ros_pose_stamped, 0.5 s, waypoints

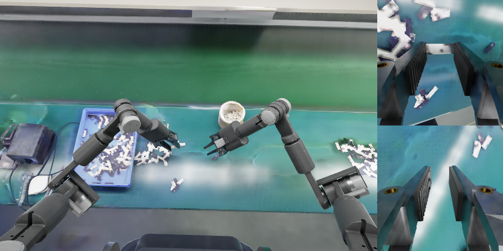R 481 -75 83, 0 51 -86, 84 47 27, 20. L 494 69 76, 0 -44 -90, 15 -89 44, 31. Camera 20 2 1193, 45 1 -89, 3 -100 1
right_pose: {position: {x: 0.4809, y: -0.0751, z: 0.0828}, orientation: {x: -0.463, y: -0.847, z: -0.230, w: 0.125}}
right_gripper: {position: 0.0201}
left_pose: {position: {x: 0.4936, y: 0.0695, z: 0.0761}, orientation: {x: 0.972, y: 0.071, z: -0.019, w: 0.225}}
left_gripper: {position: 0.0313}

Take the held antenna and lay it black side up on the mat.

right_pose: {position: {x: 0.4824, y: -0.0574, z: 0.1041}, orientation: {x: -0.512, y: -0.738, z: -0.362, w: 0.251}}
right_gripper: {position: 0.0214}
left_pose: {position: {x: 0.4886, y: 0.0503, z: 0.0953}, orientation: {x: 0.921, y: 0.044, z: -0.020, w: 0.386}}
left_gripper: {position: 0.0000}
